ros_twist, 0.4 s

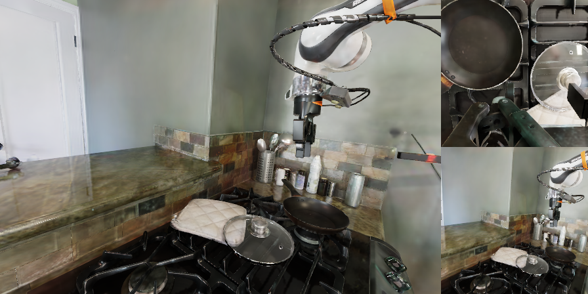R 429 -170 289, -10 11 -99, 3 99 11, 63. Camera 294 402 400, 60 -78 -19, -78 -62 7

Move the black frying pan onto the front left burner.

twist: {linear: {x: -0.026, y: -0.130, z: -0.065}, angular: {x: 0.27, y: -0.05, z: -0.02}}
gripper: {position: 0.051}
